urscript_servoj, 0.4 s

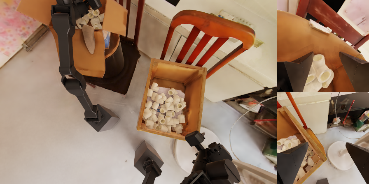R joints -13 63 84 -61 -1 0, 284 -293 339, 75 -15 -65, -21 -98 -1, 85. L joints 42 115 134 -45 20 -24, 451 551 390, 86 31 -42, 50 -71 50, 58. Camera 150 -7 911, 18 15 -97, 65 -76 0
servoj([-0.2200, 1.0980, 1.4615, -1.0661, -0.0123, -0.0015]) # right
rq_move(2) # right
servoj([0.7271, 2.0080, 2.3368, -0.7865, 0.3453, -0.4198]) # left
rq_move(84) # left

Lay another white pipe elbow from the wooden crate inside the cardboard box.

servoj([0.7057, 1.9686, 2.3119, -0.7676, 0.3377, -0.3839]) # left
rq_move(85) # left
